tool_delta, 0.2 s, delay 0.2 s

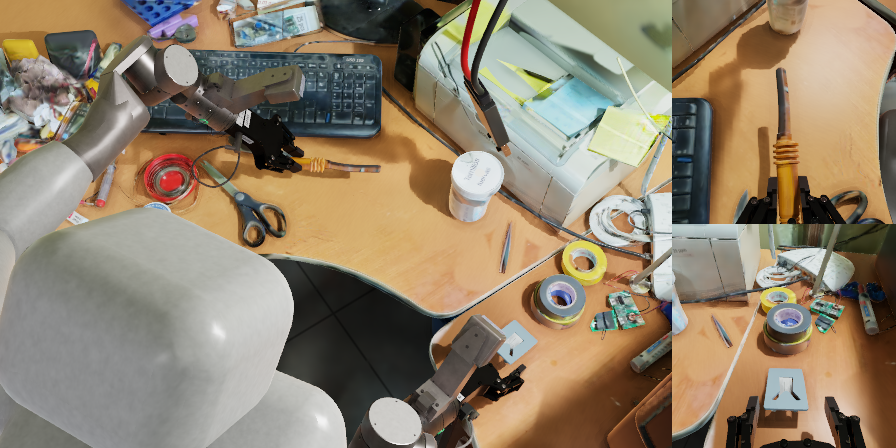R 226 1112 417, 65 47 60, 68 0 -73, 63. L -64 1100 733, 66 75 -7, -10 0 -99, 19. Camera 1168, 0 87 49, 100 0 0

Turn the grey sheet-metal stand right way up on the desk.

R489496520498500501499 L501500500500500500488
